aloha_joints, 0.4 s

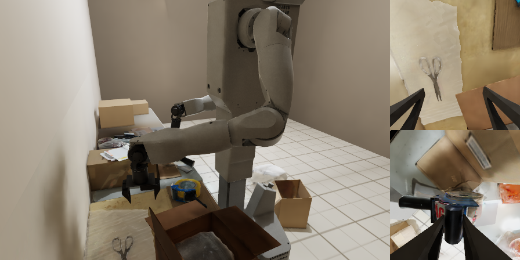R joints 34 -6 -11 113 58 -34 64, 265 -308 155, 21 7 -98, 68 -73 9, 29. L joints 24 38 -43 -79 -37 13 76, 548 251 192, -3 -10 -100, -98 17 1, 90. Torso joints -30. Base. Camera 639 1027 745, -34 -87 -34, -93 37 0
[0.415, 0.657, -0.748, -1.379, -0.643, 0.235, 1.321, 1.00, 0.594, -0.101, -0.184, 1.966, 1.008, -0.597, 1.109, 0.32, -0.030, 0.000, 0.000, 0.000]

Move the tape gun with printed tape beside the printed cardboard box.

[0.415, 0.657, -0.748, -1.379, -0.643, 0.235, 1.321, 1.00, 0.594, -0.101, -0.185, 1.970, 1.008, -0.596, 1.108, 0.00, -0.030, 0.000, 0.000, 0.000]
